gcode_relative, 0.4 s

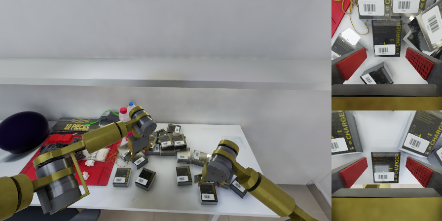R 426 -196 55, 15 -1 -99, -3 -100 1, 82. L 568 154 66, 11 10 -99, 65 -76 0, 81. Base. Camera 60 -3 805, 78 2 -63, 1 -100 -1

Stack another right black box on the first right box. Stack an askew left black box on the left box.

T1 G91 G1 X1.1 Y1.4 Z0.4 A0.1 B0.0 C-0.2 S83.0
T2 G91 G1 X0.6 Y-0.4 Z0.7 A0.0 B0.0 C0.0 S82.8
